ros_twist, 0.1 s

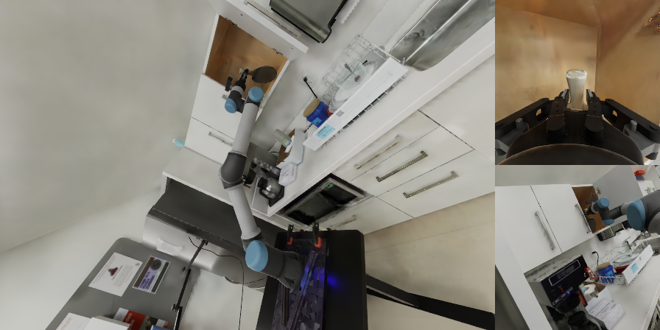R 932 -128 676, 99 -14 7, -14 -99 1, 32. Camera -50 -759 571, 51 85 -16, 31 -36 -88

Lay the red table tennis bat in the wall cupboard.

twist: {linear: {x: -0.031, y: 0.006, z: -0.015}, angular: {x: 0.00, y: 0.00, z: 0.00}}
gripper: {position: 0.000}
